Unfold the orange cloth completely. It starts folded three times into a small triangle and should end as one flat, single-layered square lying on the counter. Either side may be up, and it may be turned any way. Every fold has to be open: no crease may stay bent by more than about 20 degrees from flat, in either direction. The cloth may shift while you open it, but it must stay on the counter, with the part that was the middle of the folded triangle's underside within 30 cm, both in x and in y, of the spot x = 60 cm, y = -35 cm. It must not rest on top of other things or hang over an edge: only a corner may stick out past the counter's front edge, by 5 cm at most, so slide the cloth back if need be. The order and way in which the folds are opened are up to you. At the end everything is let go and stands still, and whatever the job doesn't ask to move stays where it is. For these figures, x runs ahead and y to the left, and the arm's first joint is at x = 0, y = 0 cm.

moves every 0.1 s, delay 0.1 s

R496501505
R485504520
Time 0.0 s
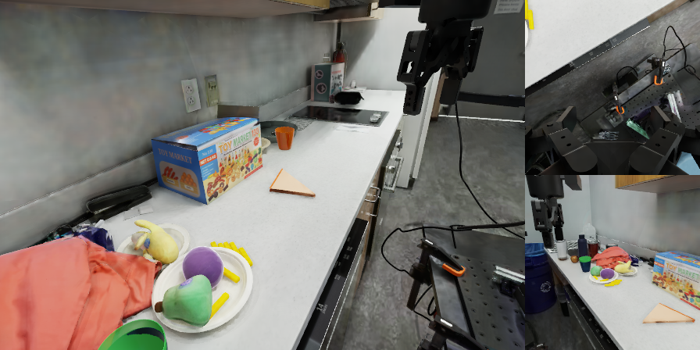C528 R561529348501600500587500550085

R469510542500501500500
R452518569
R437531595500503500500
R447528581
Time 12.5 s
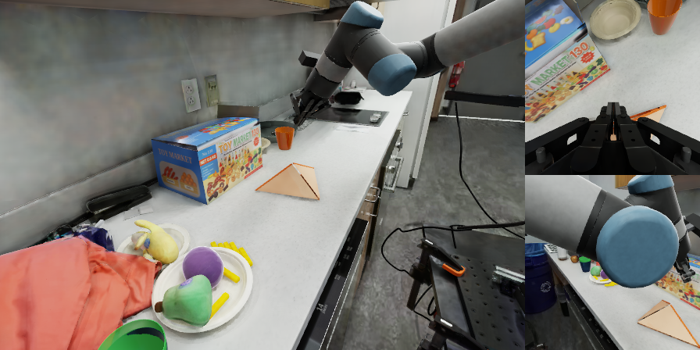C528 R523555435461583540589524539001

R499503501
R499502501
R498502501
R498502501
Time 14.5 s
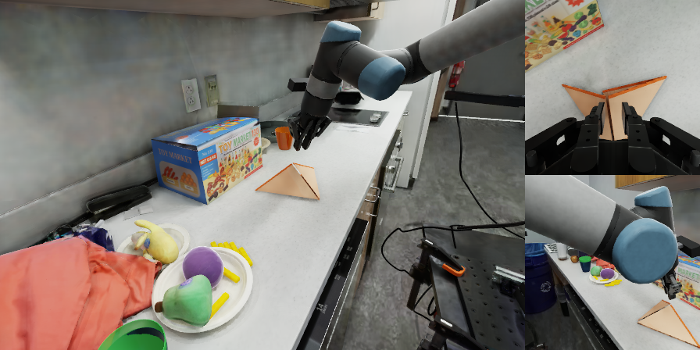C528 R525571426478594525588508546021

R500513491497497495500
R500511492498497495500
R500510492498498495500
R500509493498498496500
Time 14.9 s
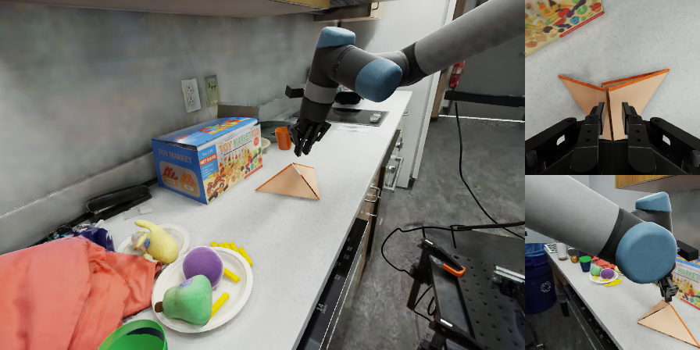C528 R525574424481596523588506548021

R500509493498498496500
R500508494498498497500
R500508494498498497500
R500507494498498497500
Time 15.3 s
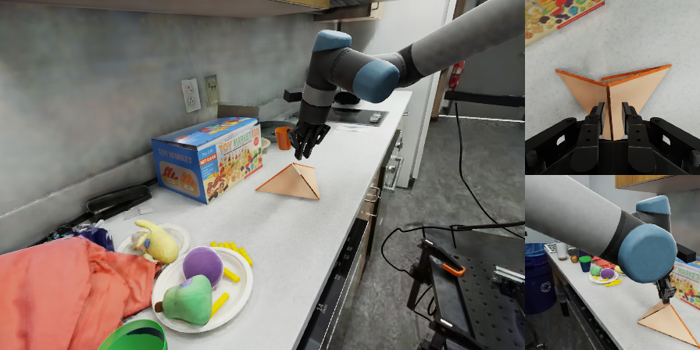C528 R525576422484596521587504549021

R500506495499499497500
R500506495499499497500
R500505496
R500505496
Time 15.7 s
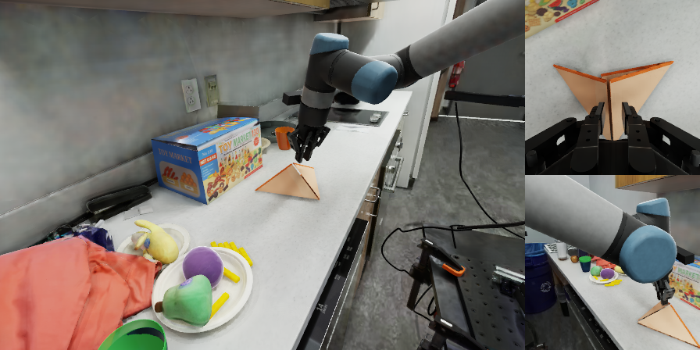C528 R526578421486597520587502550021

R500504496499499498500
R500504496
R500505496
R499504497499499498500
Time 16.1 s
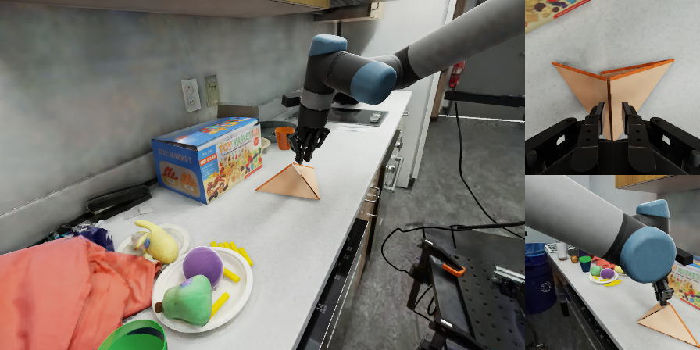C528 R526579421487597519587501550021

R499504497
R499504497
R500504496499499498500
R500504496
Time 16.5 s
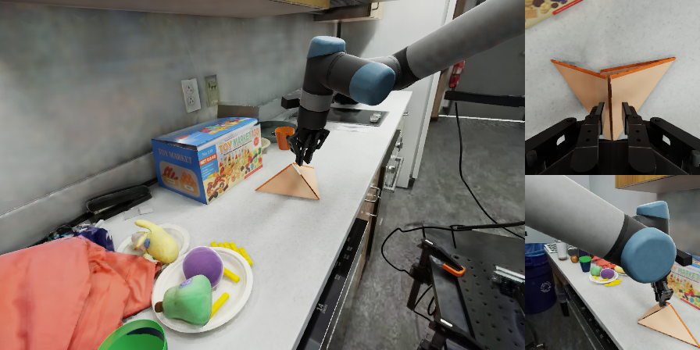C528 R526580420488598519586501550021

R500504496
R500503497
R499503498
R499502498
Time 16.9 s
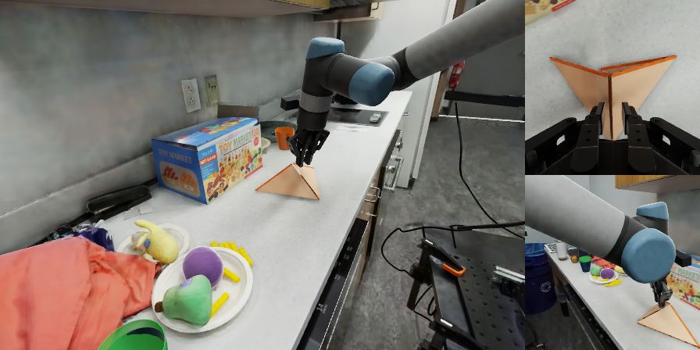C528 R526580419489598518586500551021

R499502498
R500502498
R500501499
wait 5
R498505502497499498500
R496511504495499497500
R494515505493499496500
R494515506493500496500
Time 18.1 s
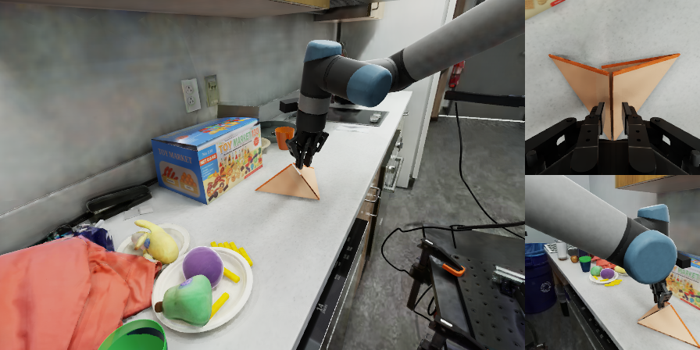C528 R525583419491598515586500552021

R493515507493500496500
R493516508493500496500
R492516509493500496500
R493514509493500496500
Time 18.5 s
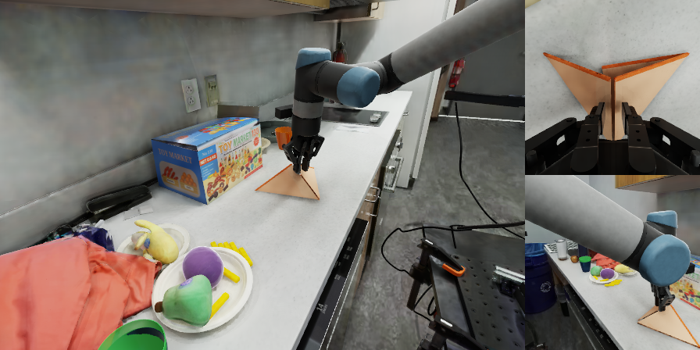C528 R524587421495599509585500552021

R493513510493500496500
R494511510494500496500
R495510510494501497500
R495509510495501497500
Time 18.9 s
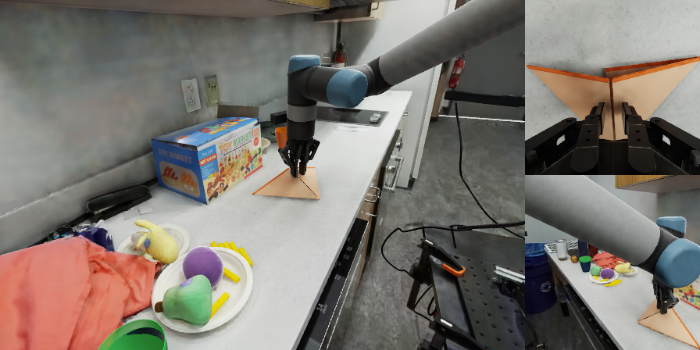C528 R522590422498600504585499552021

R496507509496501498500
R496507508497500499500
R496506508
R497506508
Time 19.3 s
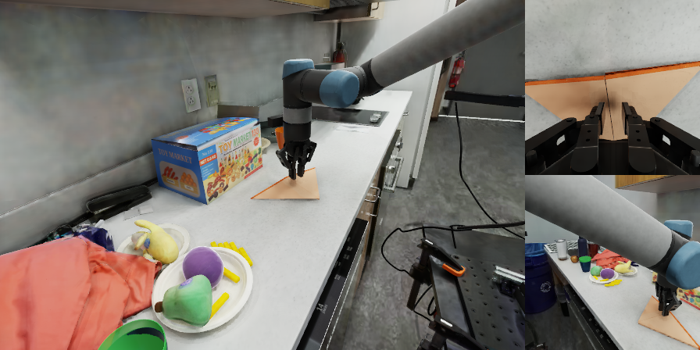C528 R521593424500600500585500552021

R497505508
R497505507
R497504507
R497503507
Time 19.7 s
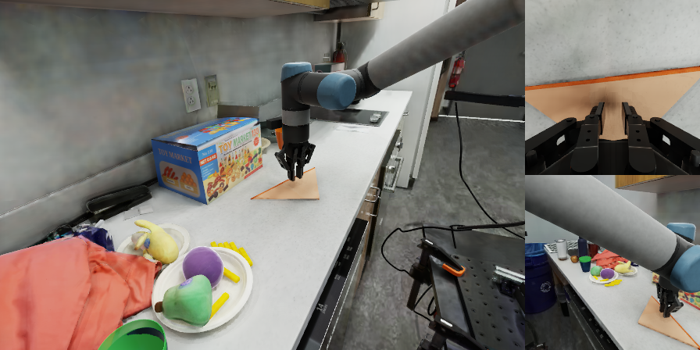C528 R521594425500600500585500552021

R497503506
R497502506
R497502506
R498501506
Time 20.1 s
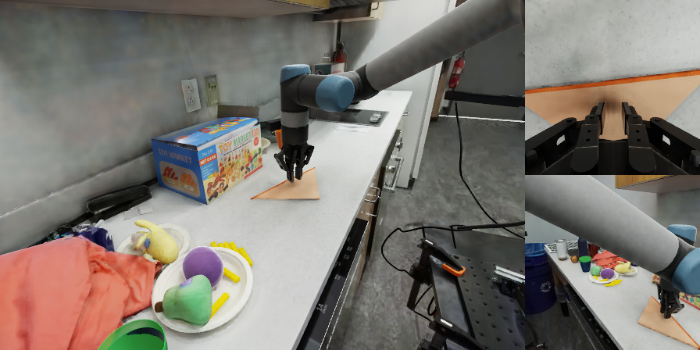C528 R520595426500600500585500552021

R498501506
R498501506
R498501506
R498501506
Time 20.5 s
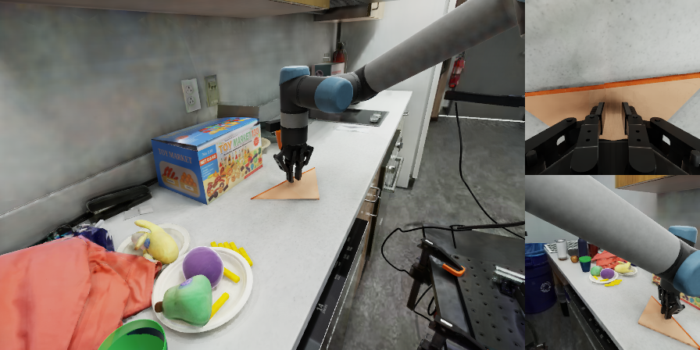C528 R520596426500600500585500552021

R498501506
R498501505
R498501505
R497501505
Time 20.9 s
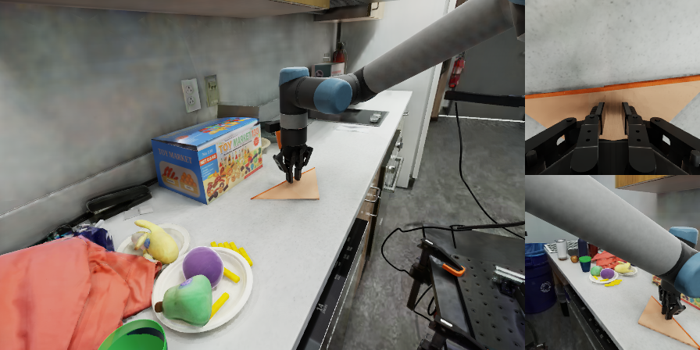C528 R520597427500600500585500552021

R497501506
R498500505
R498500504
R499499504
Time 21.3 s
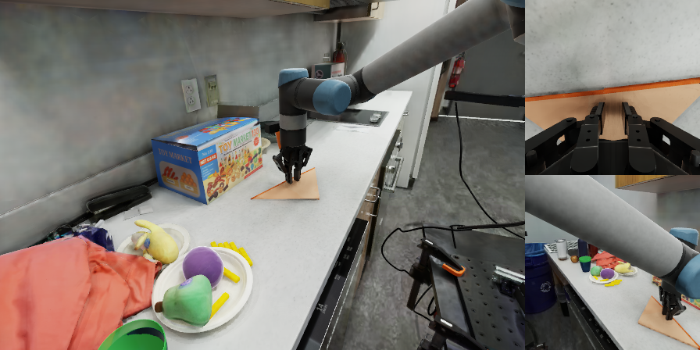C528 R519598428500600500585500552021

R499498504
R499498503
R499498503
R499499502
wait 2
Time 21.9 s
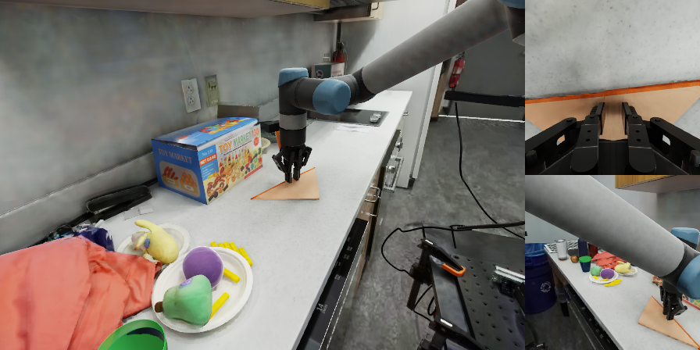C528 R519597428500600500585500552021

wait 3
R502494501500504499500
R503488502500508499500
R504483503500512499500
R504481503500513500500
R507481506500515500508
